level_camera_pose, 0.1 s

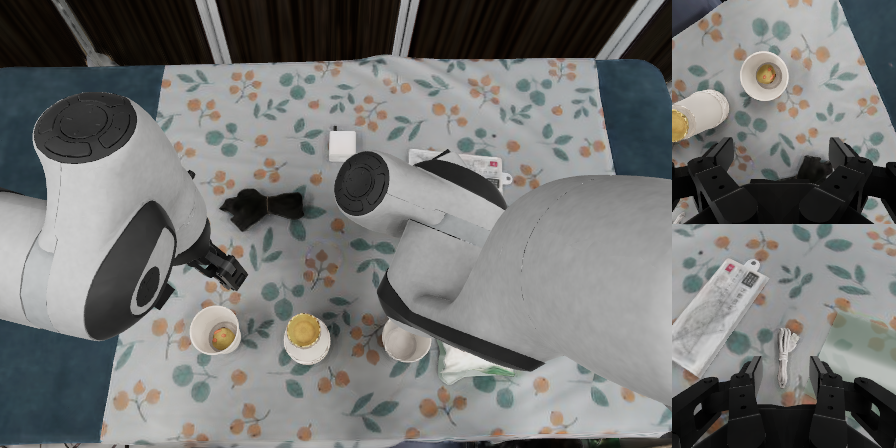R 177 752 294, 46 86 20, 40 0 -91, 42. L -174 631 189, 0 100 -1, -86 1 51, 85. Camera 837, 0 93 36, 100 0 0
R544688323546586520540500409042 L456658297500600499414501551085

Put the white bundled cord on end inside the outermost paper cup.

L456657297500600500413500550085
